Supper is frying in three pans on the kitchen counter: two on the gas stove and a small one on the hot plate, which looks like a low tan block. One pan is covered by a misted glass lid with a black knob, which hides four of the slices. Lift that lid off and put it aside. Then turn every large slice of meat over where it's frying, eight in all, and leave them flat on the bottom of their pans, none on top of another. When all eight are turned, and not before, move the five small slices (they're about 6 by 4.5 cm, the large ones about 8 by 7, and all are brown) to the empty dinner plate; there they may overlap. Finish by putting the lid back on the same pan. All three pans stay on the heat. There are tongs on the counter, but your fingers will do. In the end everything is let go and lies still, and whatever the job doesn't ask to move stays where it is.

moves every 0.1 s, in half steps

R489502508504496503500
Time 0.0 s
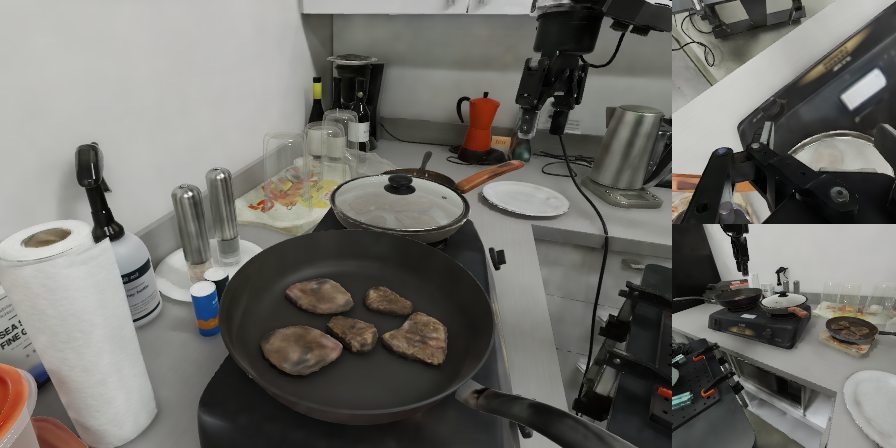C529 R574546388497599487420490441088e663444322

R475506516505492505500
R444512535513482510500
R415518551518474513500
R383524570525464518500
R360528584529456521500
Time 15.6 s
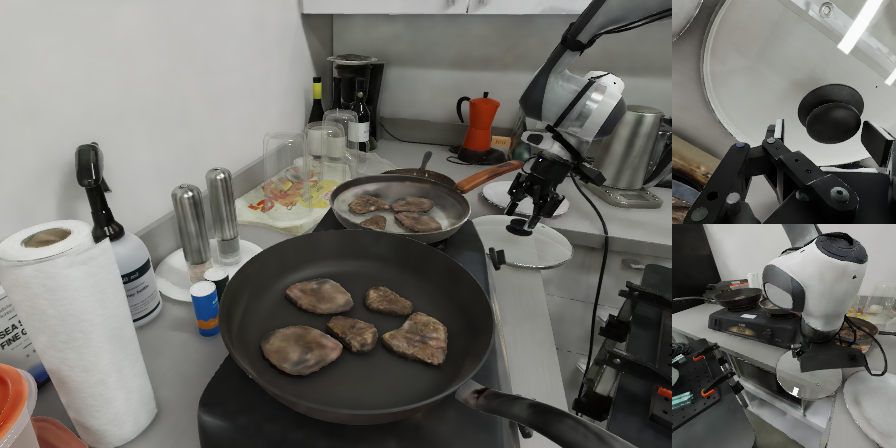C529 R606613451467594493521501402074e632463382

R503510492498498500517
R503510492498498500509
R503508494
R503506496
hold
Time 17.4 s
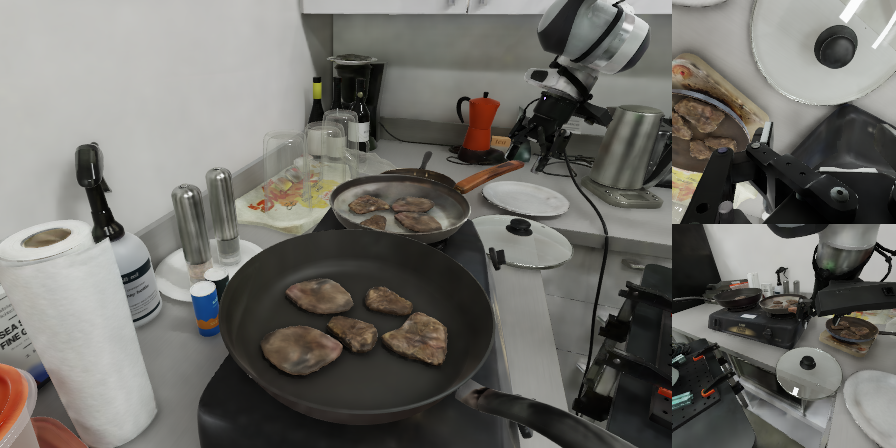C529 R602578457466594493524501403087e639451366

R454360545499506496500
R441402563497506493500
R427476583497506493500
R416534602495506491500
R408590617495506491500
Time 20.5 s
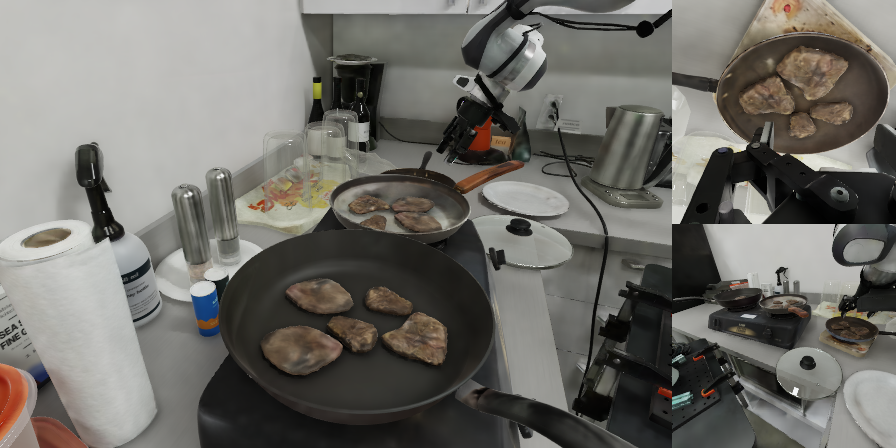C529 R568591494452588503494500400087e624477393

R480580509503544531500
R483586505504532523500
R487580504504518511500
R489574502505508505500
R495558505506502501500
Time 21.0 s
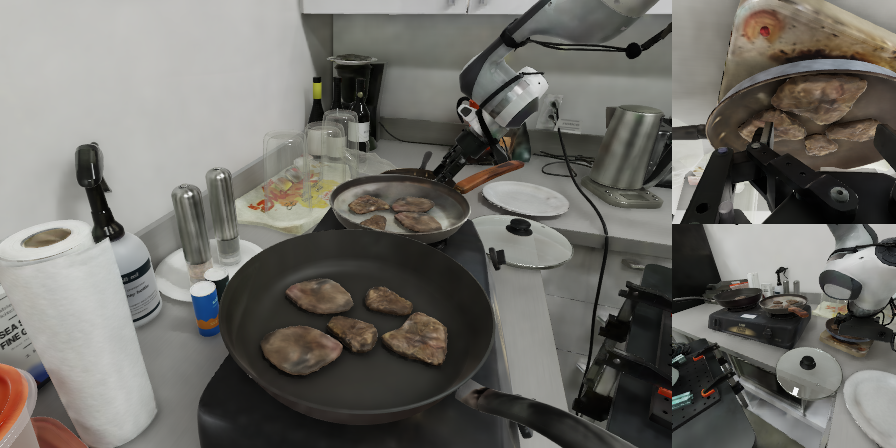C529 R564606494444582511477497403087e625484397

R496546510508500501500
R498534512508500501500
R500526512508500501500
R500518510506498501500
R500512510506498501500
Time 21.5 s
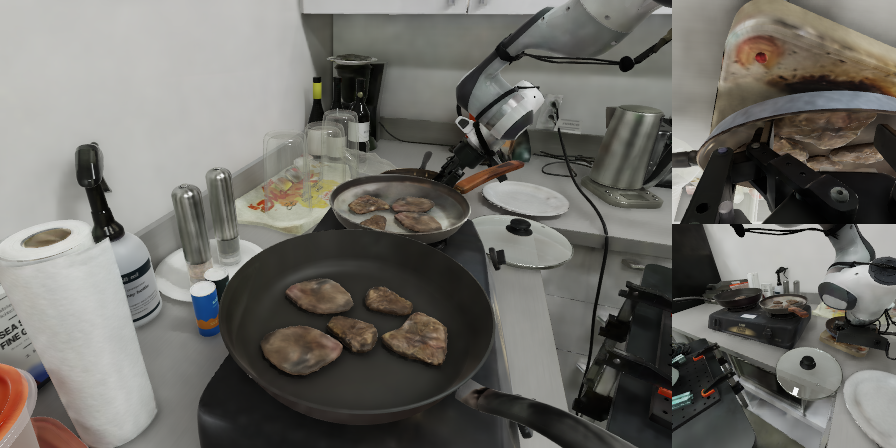C529 R564613494444582512476497403087e625488400

R500506510506498501500
R499502508506498501500
R499500506506498501500
R499500504506498501500
R501500504506498501500
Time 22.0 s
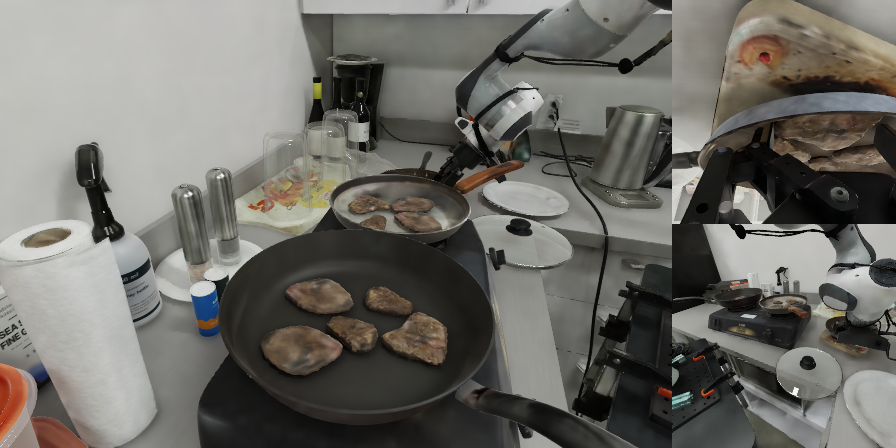C529 R564613495443581512477498403087e625489400

R501500504
R504500503
hold
hold
hold
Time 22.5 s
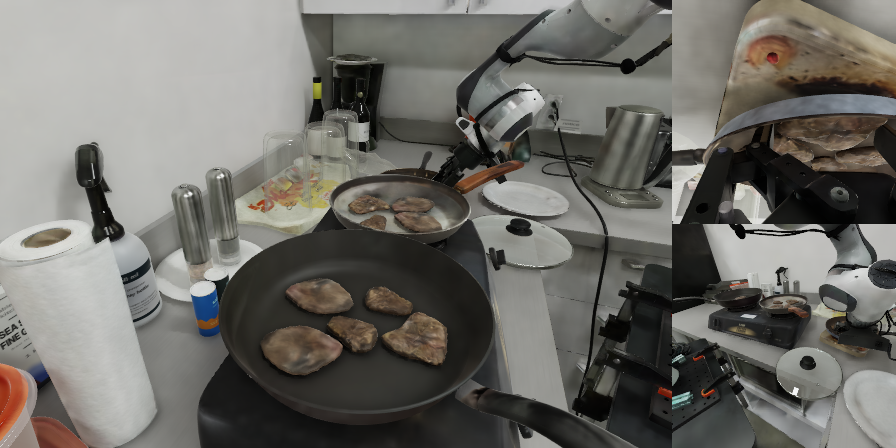C529 R564613496443581513477500403087e626489401

hold
hold
R501502496
R501500496500500498460
R501500496500500498460
R501500496500500500460
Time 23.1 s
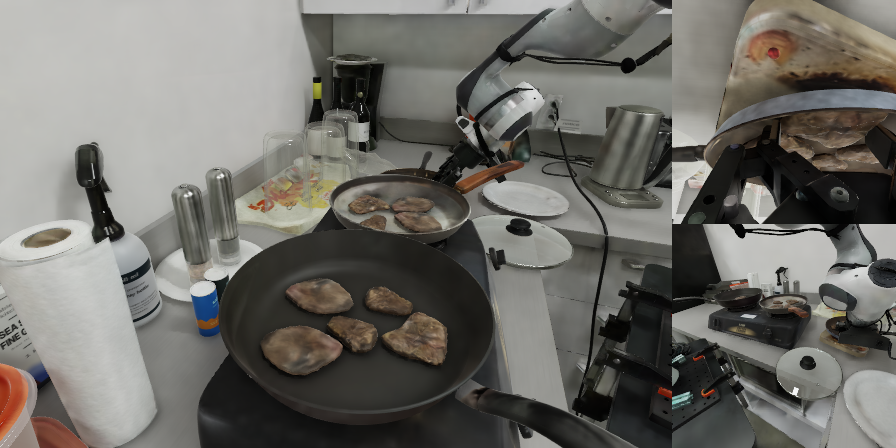C529 R564613496443581514477500403075e626489401

R503498492498500498460
R503500492498500498460
R503500492498500498460
R503488492498500498460
R503476492
R503438492
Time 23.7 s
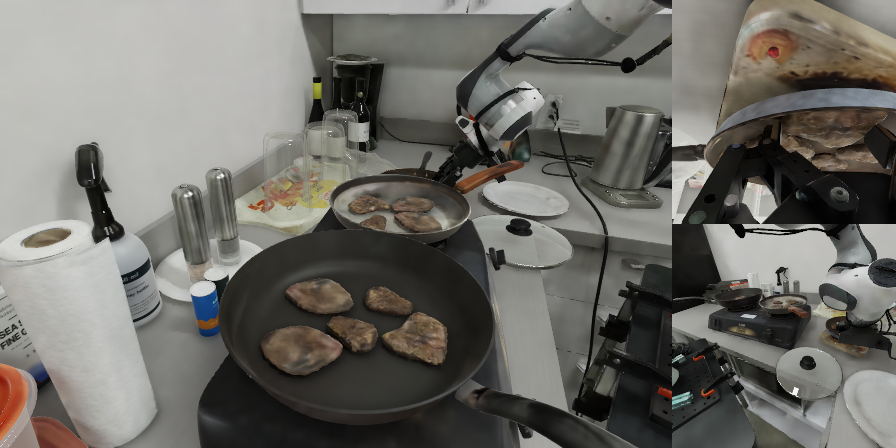C529 R564612496443581514477501403075e626488400

R503402492
R506386491
R507384483
R510418477494498497490
R512454474492498497490
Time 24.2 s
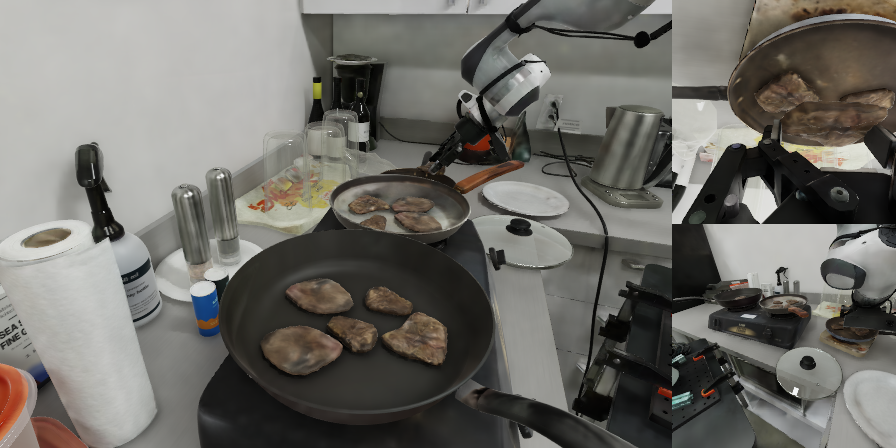C529 R563596499441579517476503403075e627481396

R514482474493498495490
R514496476491498494490
R511496480493498495490
R509492483493500495490
R506490487494500497490
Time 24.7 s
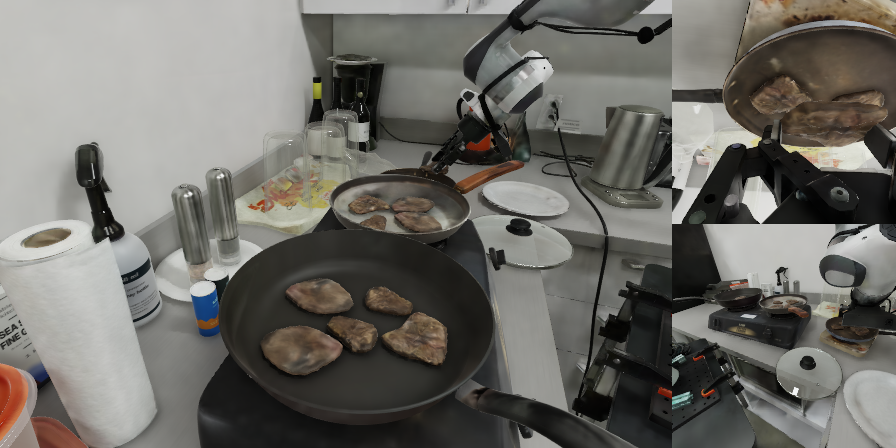C529 R564595496443581515477501403075e627479395

R504488490
R501492494
R501498496
hold
R500504500
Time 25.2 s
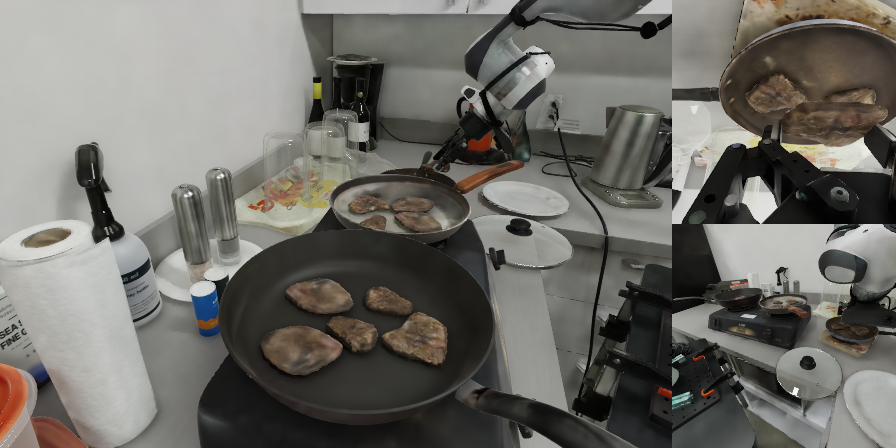C529 R564594495443581513477500403074e627477394

hold
R499502504
R499502504
R499502504
R499502504
R499500504
R499502504
R497502506494506501490
R495502505488510502490
R493500505469524503490
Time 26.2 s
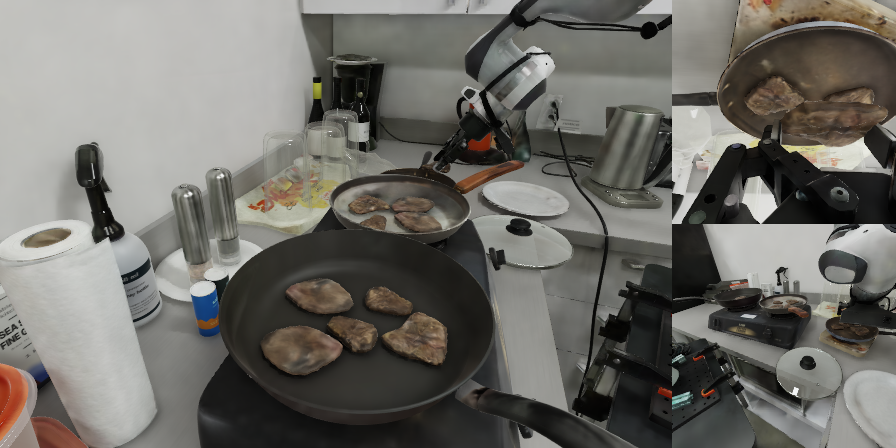C529 R565594494443581512474496404074e627477394

R489498504455534505490
R485496508438548506490
R482498509428558508490
R480500511421564509490
R480504511417566509490
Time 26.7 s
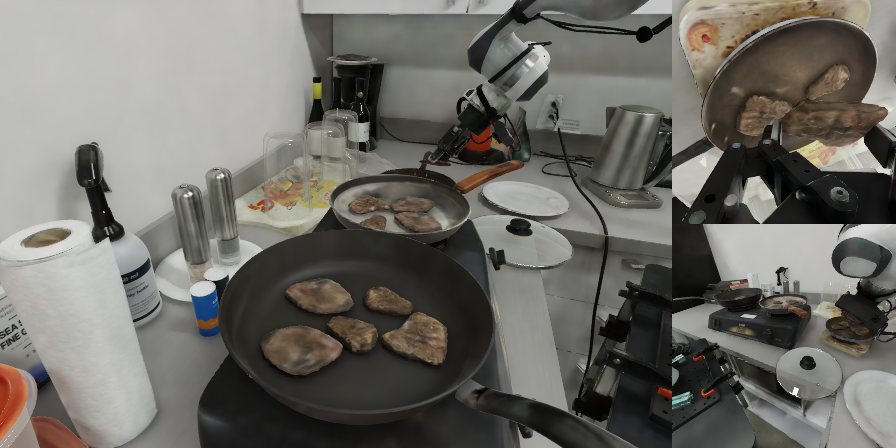C529 R563591493440580497447458427074e627480395

R480504513416566508490
R480504513414566508490
R477502515414566508490
R477500516415568510490
R475498518415570512490
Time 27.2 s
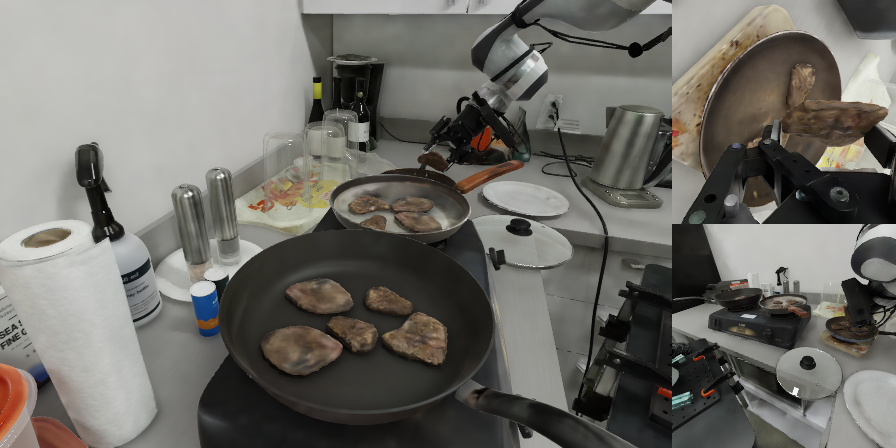C529 R561590491434572482429431485074e628486400

R475498518415570514490
R475498516414570516490
R473496516412570516490
R473496514412570516490
R471496514412570516490
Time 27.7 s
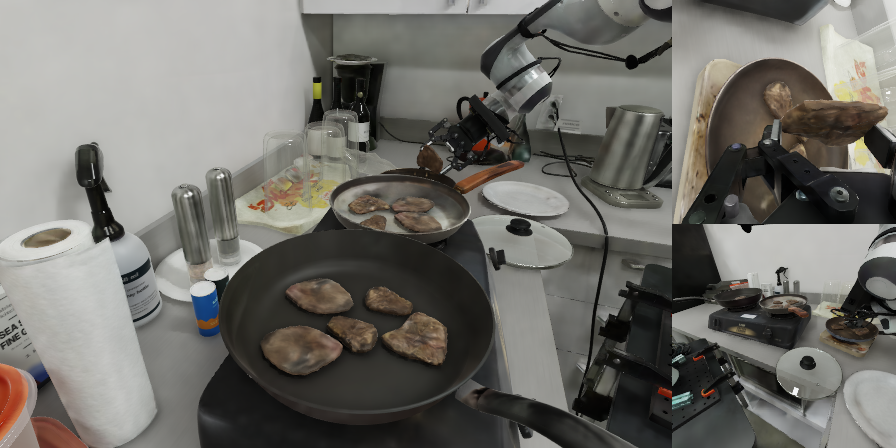C529 R559590492421558479441438551074e630492403

R471498514412570516490
R474502510412572518490
R477506506412572518490
R479508505412572516490
R483510505413572514490
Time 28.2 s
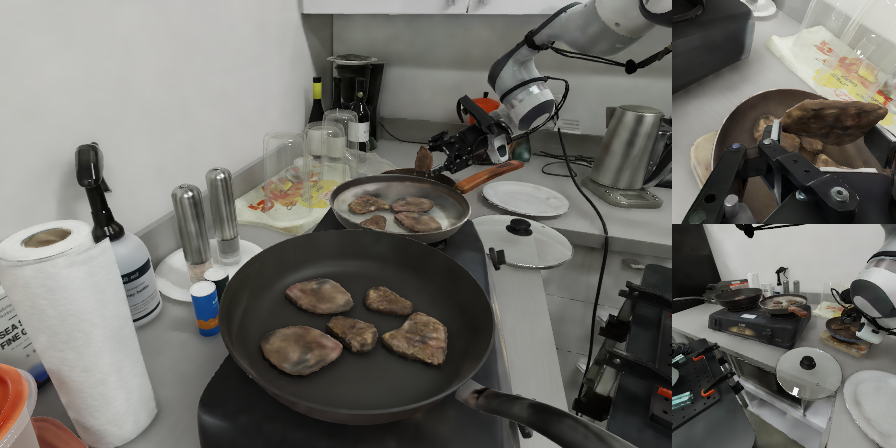C529 R555592493410543488476475594074e632493404

R483510505413574512490
R485514504421566511490
R488514500429560511490
R492520499448546508490
R496524499461534506490
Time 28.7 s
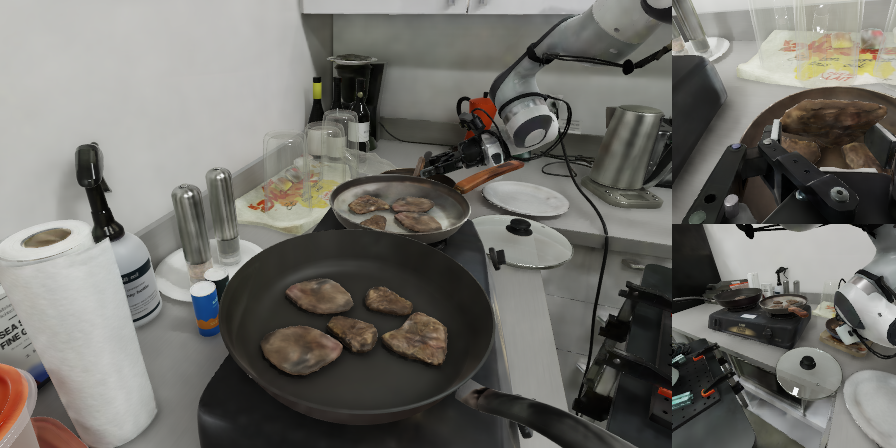C529 R552597493407537503509517598074e631493404

R500526502477524504490
R501528504485516504490
R501526508491512505490
R498526510495510505490
R496520512495510505490
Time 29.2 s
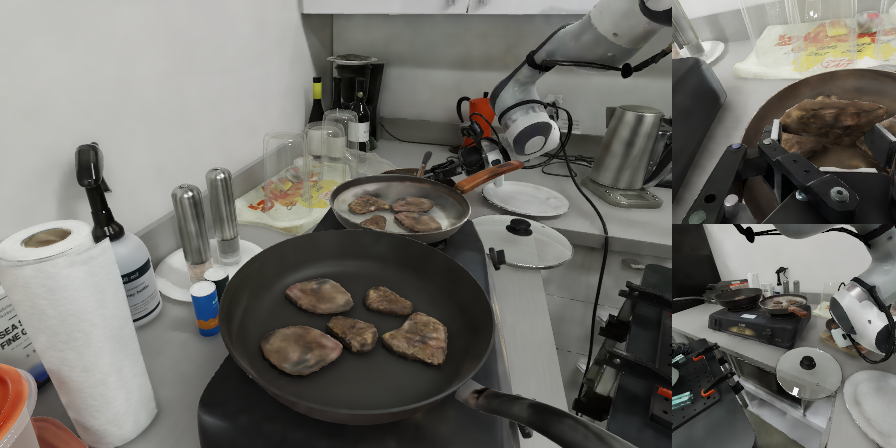C529 R553601492407537504514524596074e631494405

R496514513497510506490
R493508515499508504490
R493504517499508504490
R493502517499508504514
R493502517499508504513
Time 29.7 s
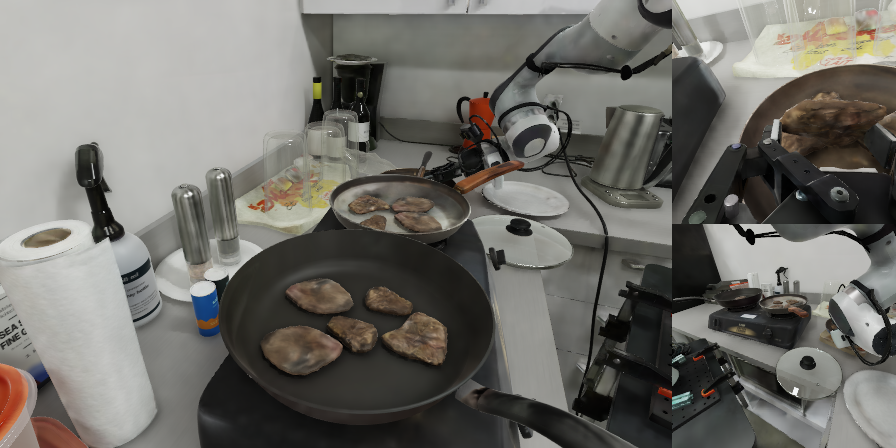C529 R553602492407537505515525596077e632495405

R495502515499506504514
R498502512500504502508
R499504508
R499504504
hold
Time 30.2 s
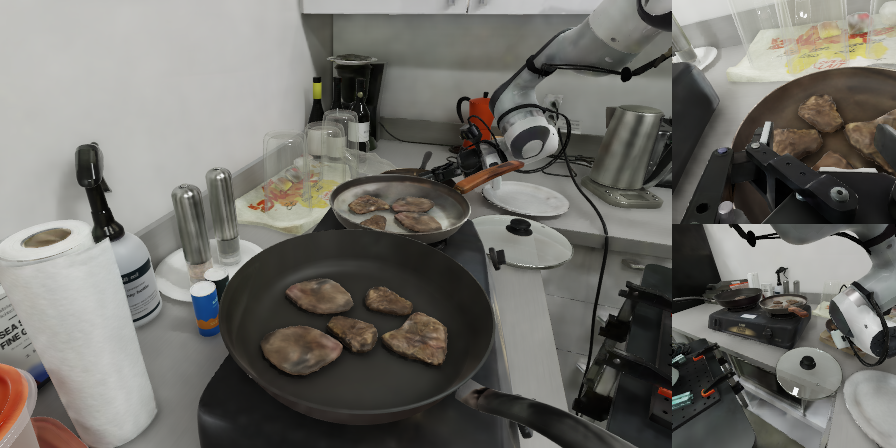C529 R553603494407535507517526595088e632496405

hold
hold
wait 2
R500488498499500494500
R500478498498500488500
R500458498497496469500
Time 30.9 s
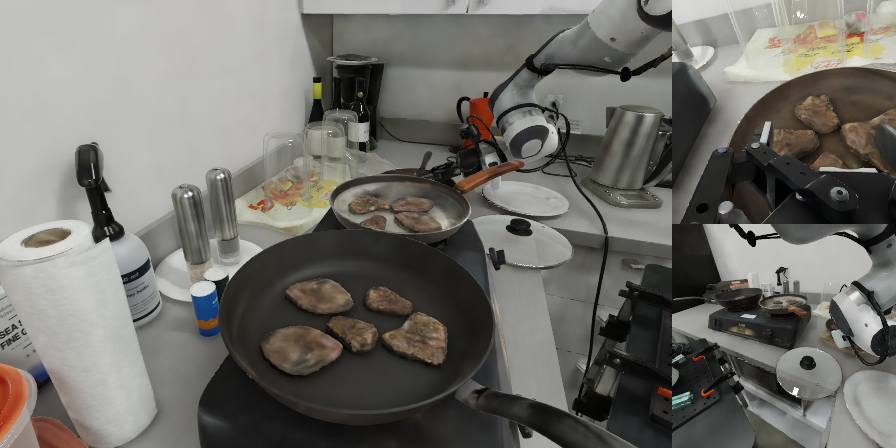C529 R553602495408537508519525595088e631495405

R501440494497492455500
R503432492506482436500
R507432493517476424500
R511452496529464420500
R514474498538454419500
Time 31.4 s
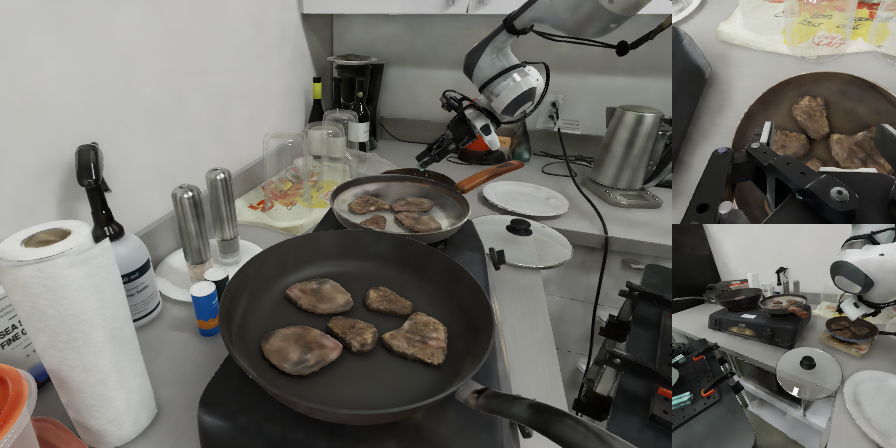C529 R551593496428569503512508599088e622485397

R520494501540444419500
R525506506536438419500
R526508512531432420500
R525508518529430422500
R525512520526424427500
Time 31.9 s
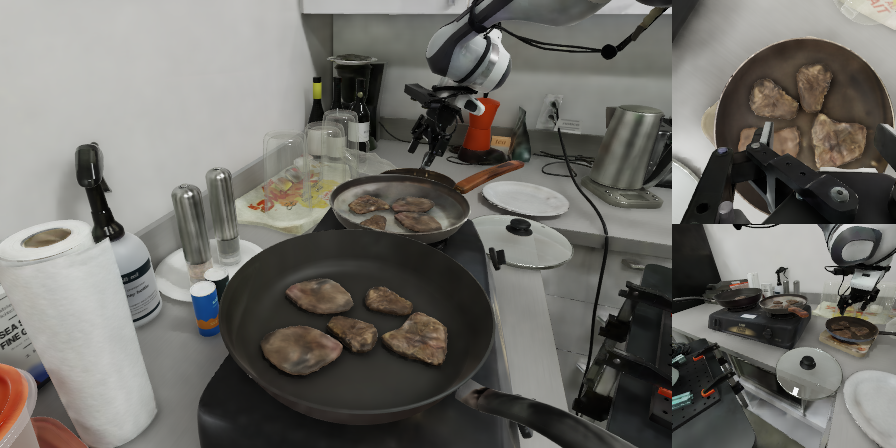C529 R552592497467594501469488594088e611485391

R526514525524420429500
R528514527528414440500
R529510531533410447500
R530508529537406458500
R529502531542402464500
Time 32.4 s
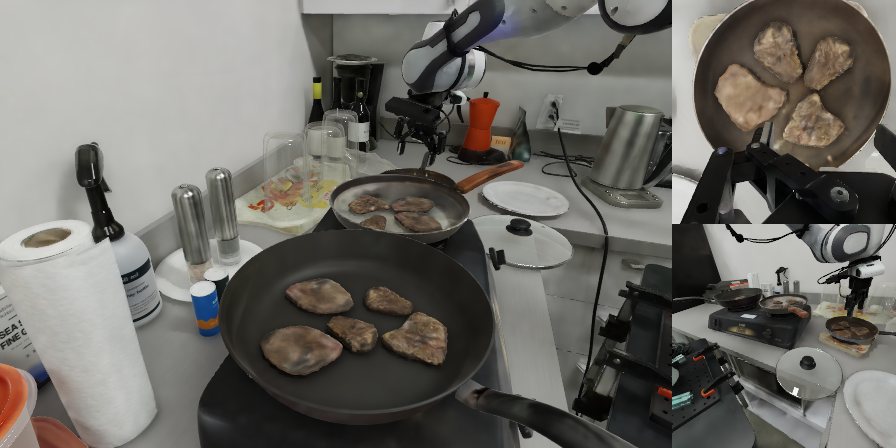C529 R551594501494599514422486561088e604491389

R532500526544402467500
R538500516544402465500
R540496505540410466500
R537490496536418465500
R535486487527436472500
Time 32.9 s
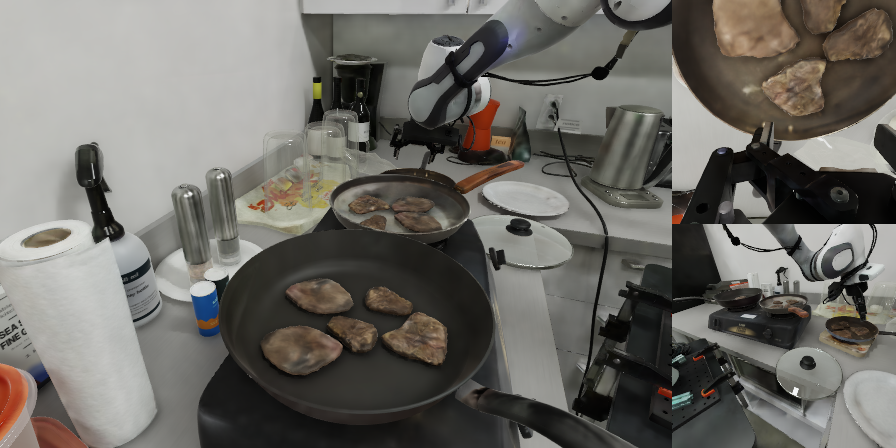C529 R552596508495591540401491507088e602490386

R533484483518452477500
R532484481509470481500
R528484480504482487500
R526486480500490490500
R525488482499494492500
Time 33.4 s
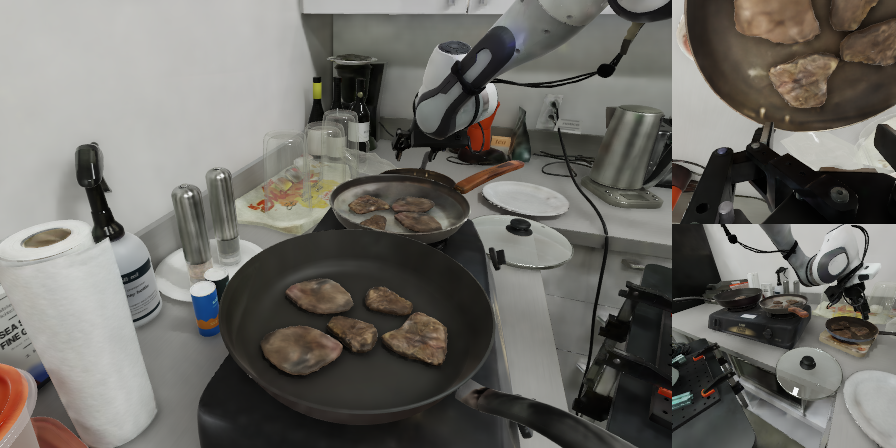C529 R553595508493589546400497492088e602487385

R527488482499494492500
R527490484499494492500
R525490486499496494500
R518492489
R510496491
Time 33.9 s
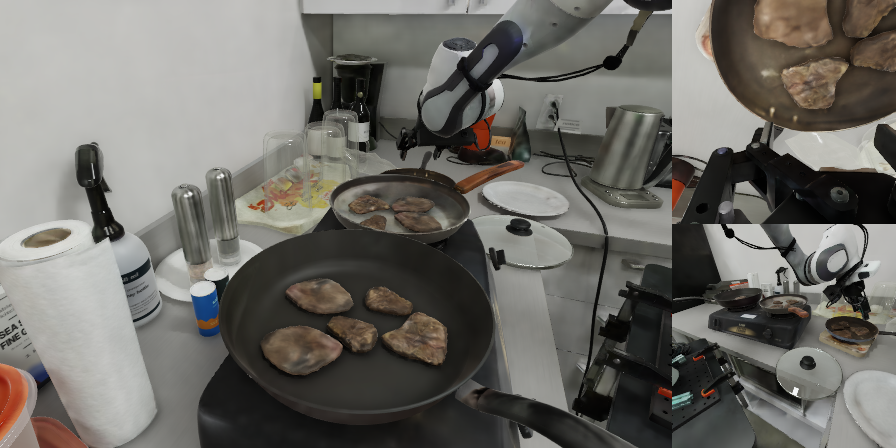C529 R556593506495589545401500490088e603485384

R503500496
hold
R497504504
R497504506
R497502506
R497502506
R497502506
R497502506
R497502506
R497502506
R499494494492504499500
R499484484484506497500
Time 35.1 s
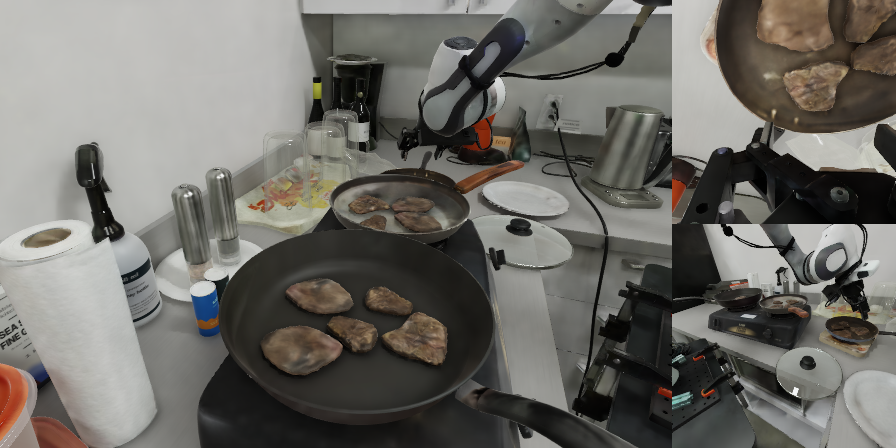C529 R556593505496590544401500490088e603483384

R500470464470510497500
R499454447460514497500
R498446441459514501500
R494446440461514504500
R493464454471510505500
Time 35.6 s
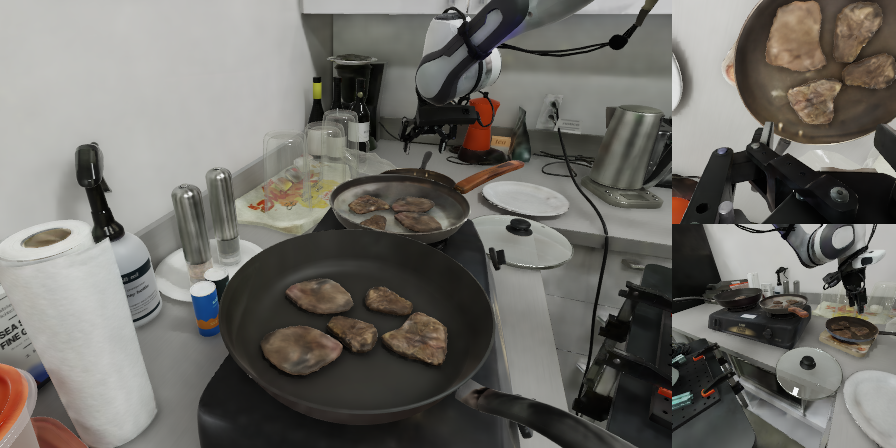C529 R557587498502596528400503495088e605480382

R493480468481508507500
R491494478487506506500
R491500482489504506500
R491500482491504507500
R490498484491504507500
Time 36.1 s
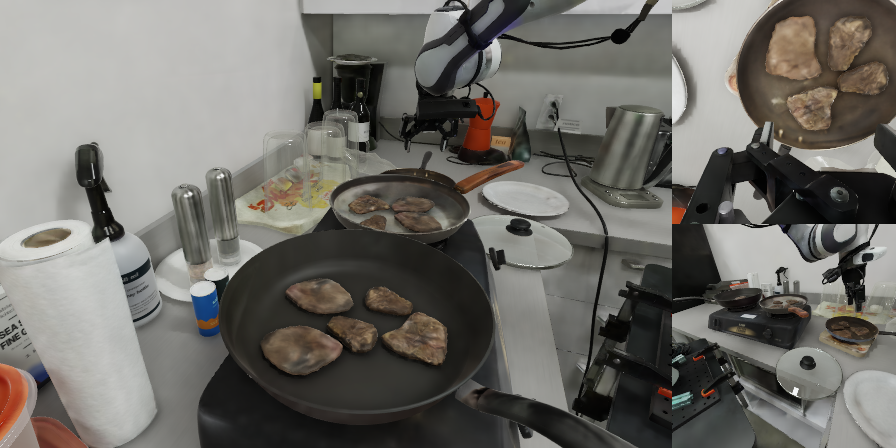C529 R557586496501597523400502497088e607479382

R494496489493502505500
R495494493495502503500
R499494496
R499496496
hold
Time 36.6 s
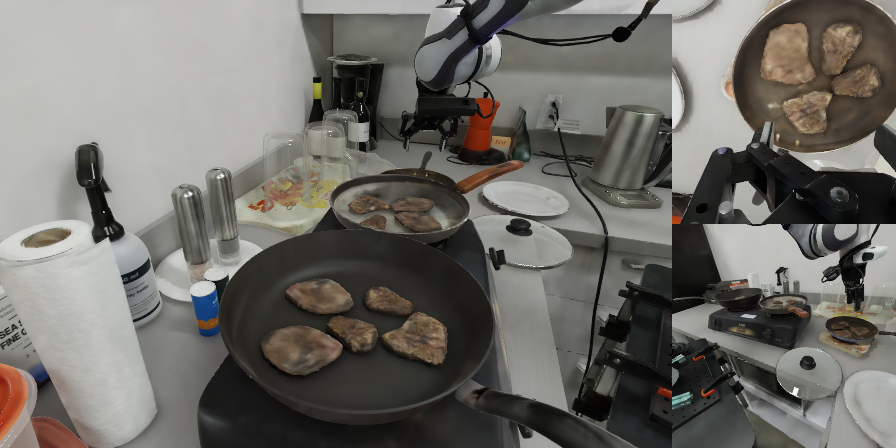C529 R556585495500598521400500499088e607478383

hold
hold
R502502498
R502502498
R502502498
R502502498
R502502498
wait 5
R500510514510496500500
R500520526518492501500
R501546545530488501500
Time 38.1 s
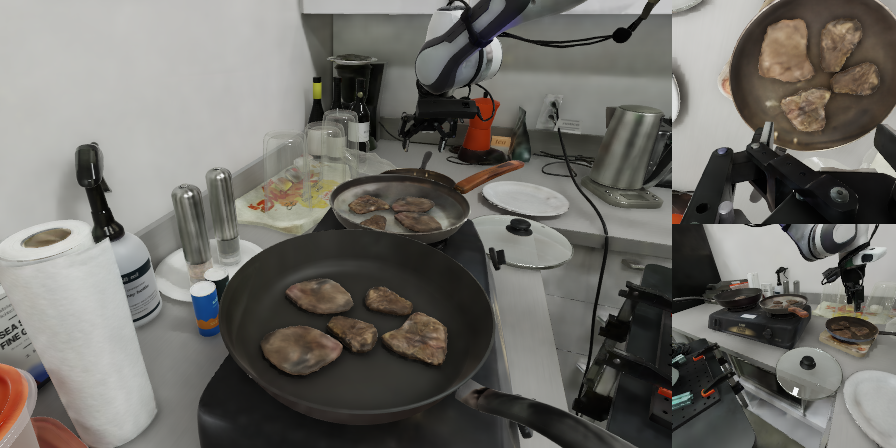C529 R556586497498597524400499497088e607479383

R504570561538486500500
R505594566539486498500
R503608565537488496500
R499604553527490496500
R495594542517494495500
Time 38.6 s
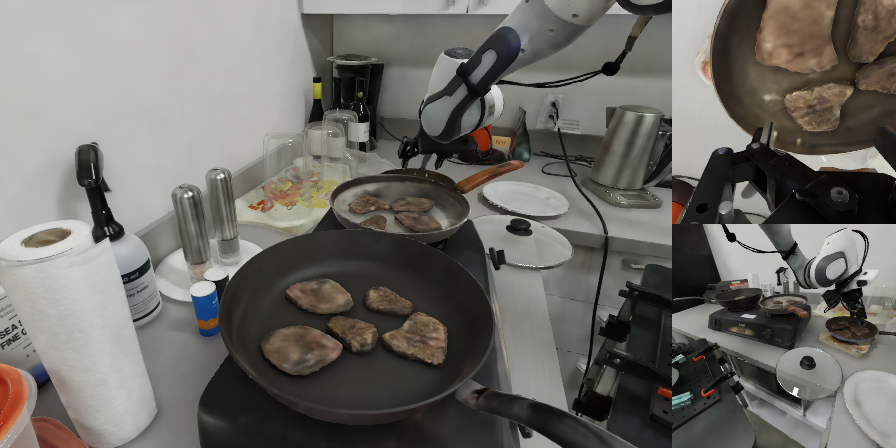C529 R557602504495591541400498491088e603487386

R492572533511496496500
R489554533509498497500
R489538531508498499500
R491532529506500499500
R491526527506500499500
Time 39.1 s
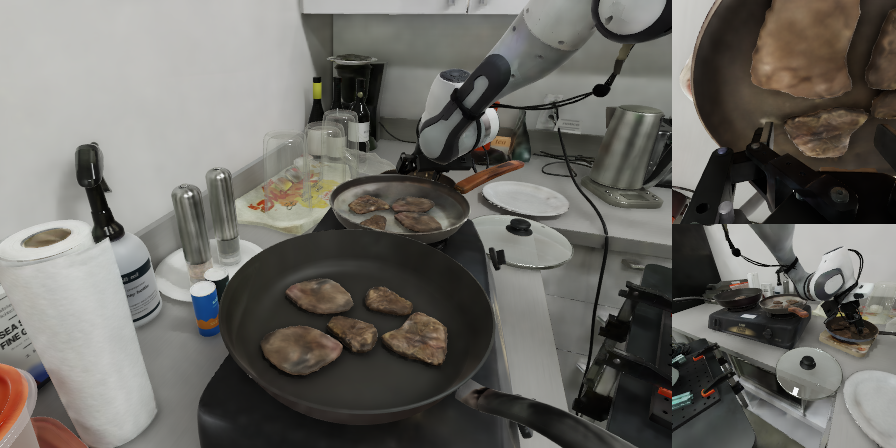C529 R557610505495590543401500489088e601494388

R492522525506500501500
R492516525506500501500
R492512523
R492510523
R492510523
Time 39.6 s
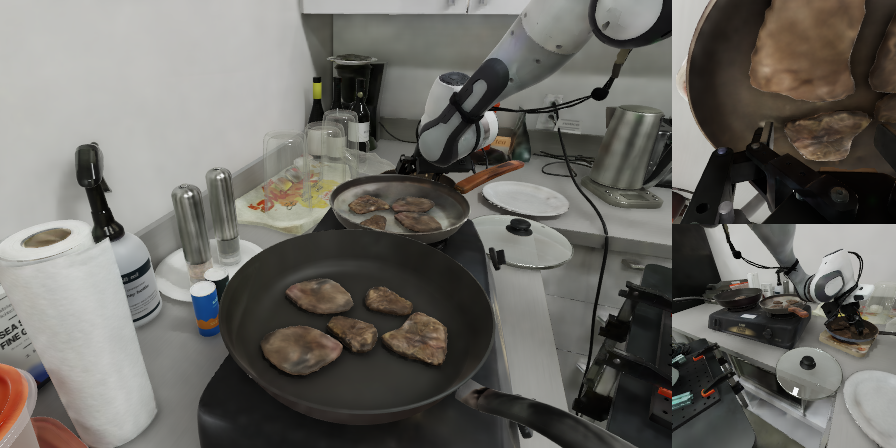C529 R557611505495590543401500489088e601495389

R492510521
R493510519
R496508513504500501460
R497504508502500500460
R497500504500500500460
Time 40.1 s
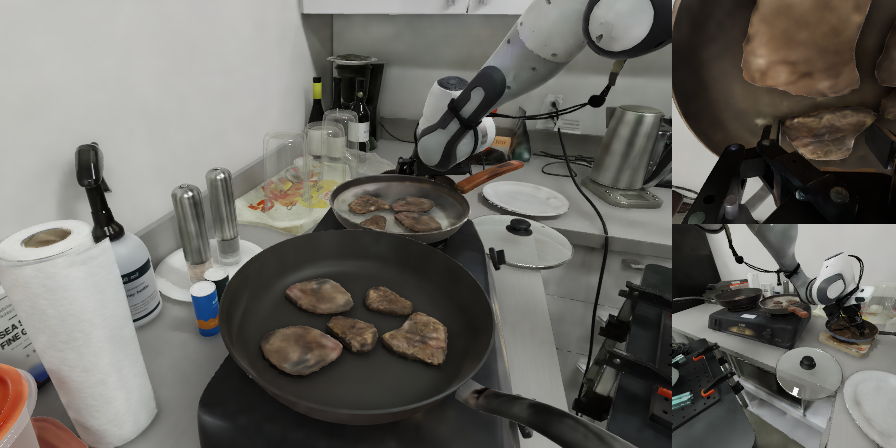C529 R556613508495589545401500489072e601498390

R498496500500500500460
R501500494498500500460
R501502494498500500460
R501488494498500500460
R501476494
R501440494
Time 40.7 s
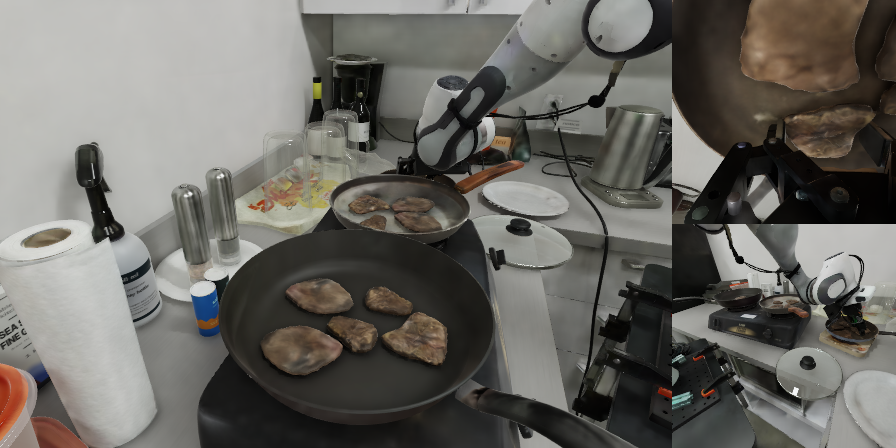C529 R556612509495589546401500489068e601497390

R501404492
R504386490
R509384485
R516416478495502495490
R518452475495500495490
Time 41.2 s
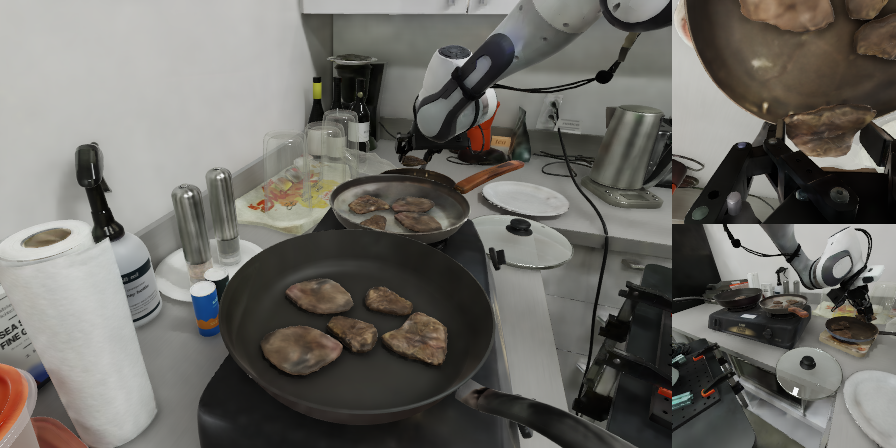C529 R554596511494588547401498489068e603490388

R519480473495500495490
R519494473497500495490
R516496474497500495490
R514492478
R511488482
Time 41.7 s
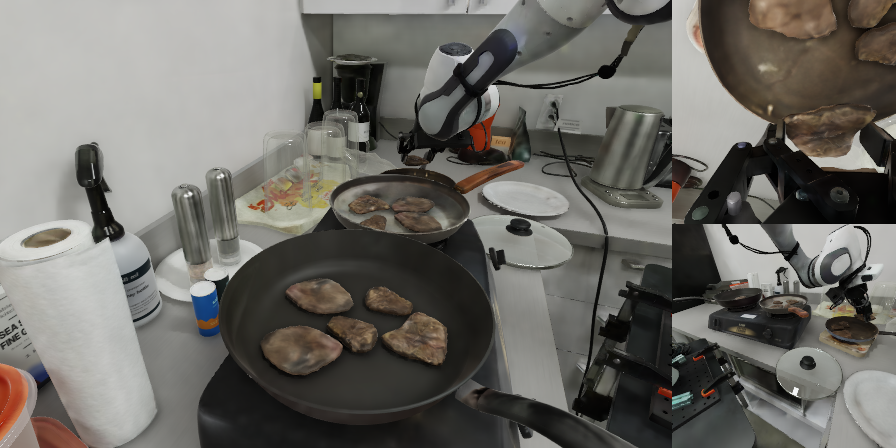C529 R555596509495589546401500489068e603488387

R508488487
R508492491
R505496495
hold
hold
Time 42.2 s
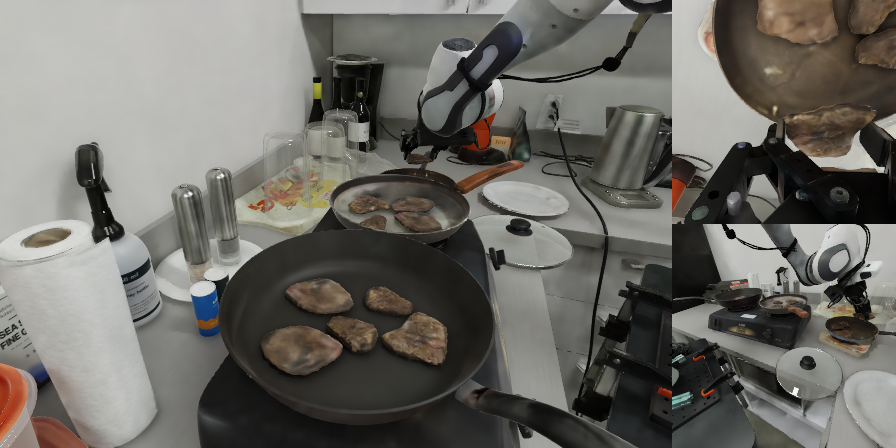C529 R557594507496589545401500490068e603486385

R497504504
R495504503
R495502505
R495502505
R497502506
R497502506
R497502506
R495502505495506505490
R493502507490512509490
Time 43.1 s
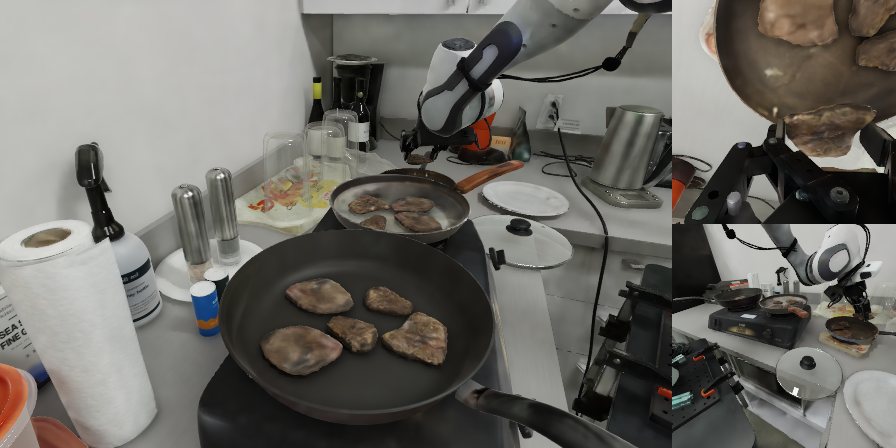C529 R557594507496590544401500490068e604486385

R487502508479526519490
R482502509467540529490
R476502512455554541490
R471502516447564550490
R468504519442568557490
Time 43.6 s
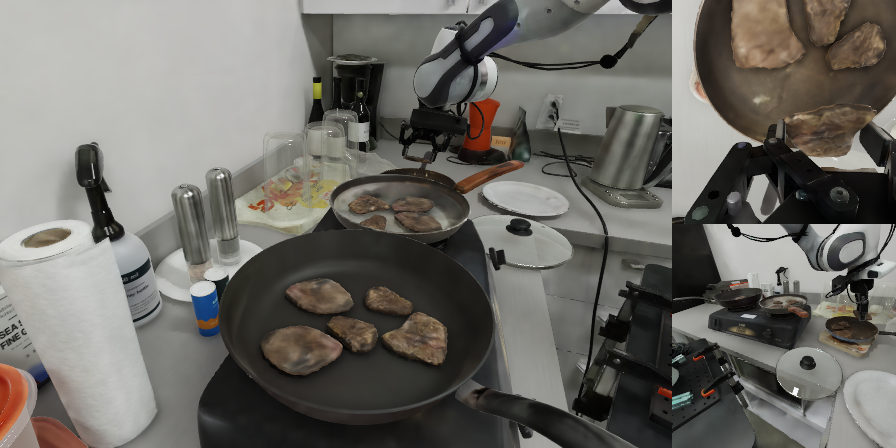C529 R555593505488597522403483518068e608488390

R466504523441570561490
R466506525439568563490
R464506524438566567490
R463506526440562571490
R463504526441560575490
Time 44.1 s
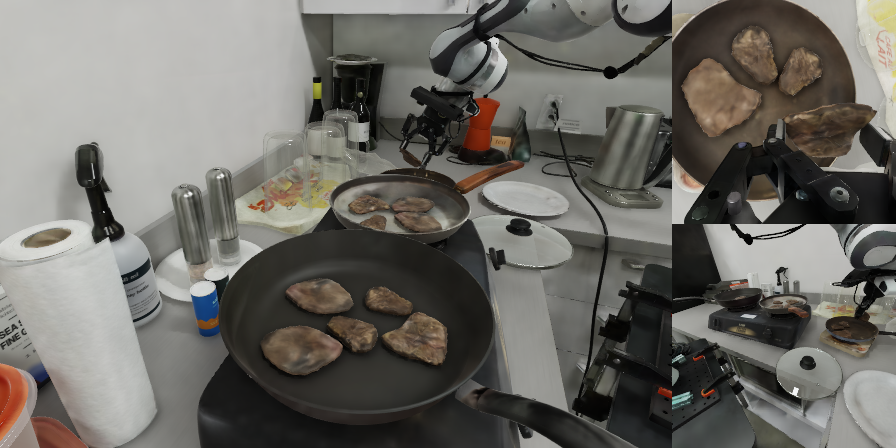C529 R550593506453588496429465562068e619496401

R465502527443558578490
R467498525442556580490
R469494525446552582490
R472492524448550585490
R476500524457544578490
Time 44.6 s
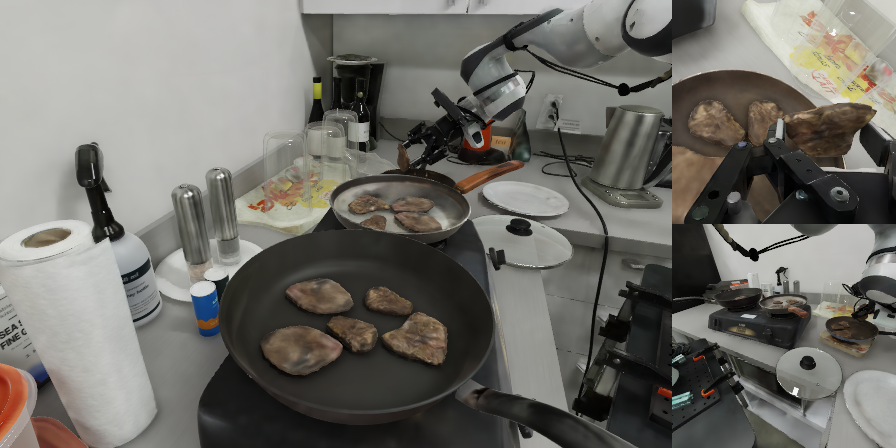C529 R545592508415552492471466590068e632507409

R482508521464538571490
R489522518475530553490
R491530515482522538490
R494534513488514522490
R495532515492510513490
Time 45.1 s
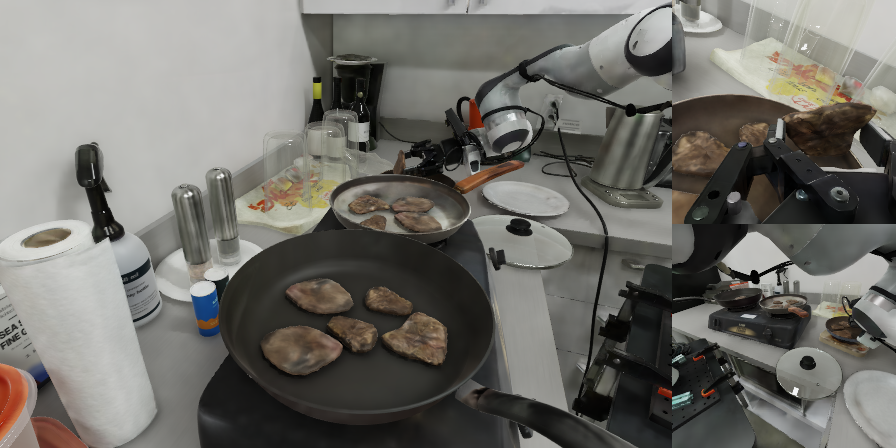C529 R543597508404527499492473596068e638517412

R497524518495508507490
R499520518495506505490
R499514516497506504490
R500512514495506503490
R498508514495506503490
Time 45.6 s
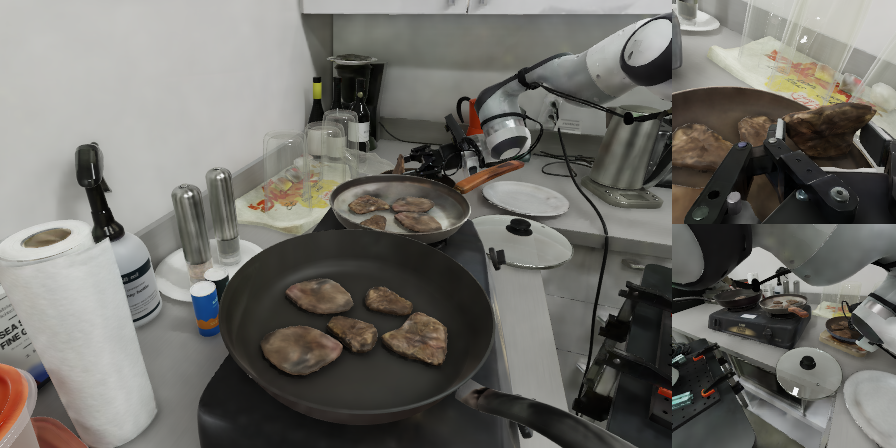C529 R543600509403525500493473596068e638520412

R498506512495506503490
R498506512495506503520
R500504512496504501520
R500504510496504501520
R501504508496504501514
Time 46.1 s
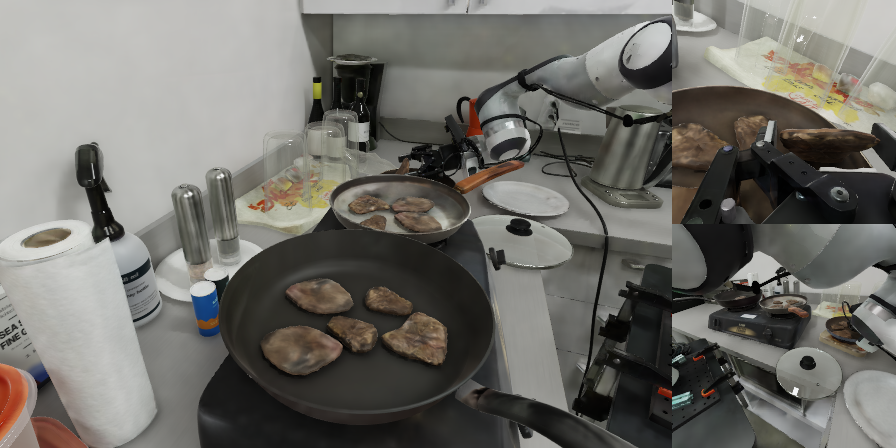C529 R543600510403524501494474596085e638522412

R499504506496504499505
hold
hold
hold
hold
